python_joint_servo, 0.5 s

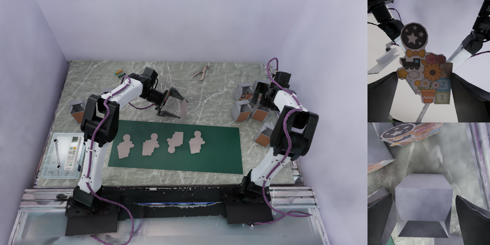R joints -21 103 70 -21 1 1, 400 -462 84, 53 -22 -82, -39 -92 0, 87. L joints -26 132 105 -51 69 -80, 335 -50 172, -34 -87 -35, 80 -47 38, 73. Camera -160 24 952, 48 -9 -87, -8 -100 6
right.servo_j([-0.365, 1.799, 1.217, -0.375, 0.019, 0.023])
right.gripper.move(0.087)
left.servo_j([-0.460, 2.298, 1.834, -0.886, 1.200, -1.396])
left.gripper.move(0.073)

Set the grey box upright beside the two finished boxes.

right.servo_j([-0.365, 1.805, 1.187, -0.344, 0.022, 0.029])
left.gripper.move(0.067)
